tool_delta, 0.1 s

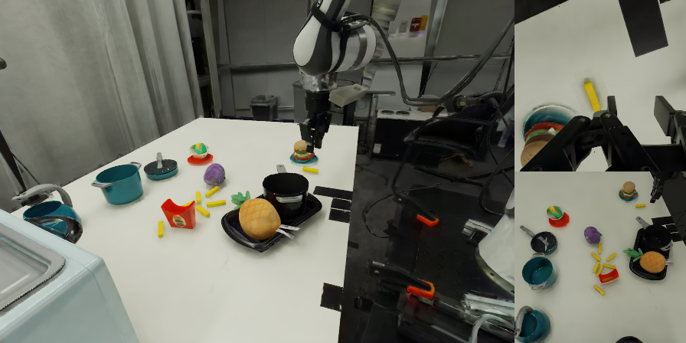R 153 293 696, -2 100 1, -68 -1 -74, 42. Camera 407, -3 47 88, 100 6 0

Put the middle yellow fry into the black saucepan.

R473466533500503478500
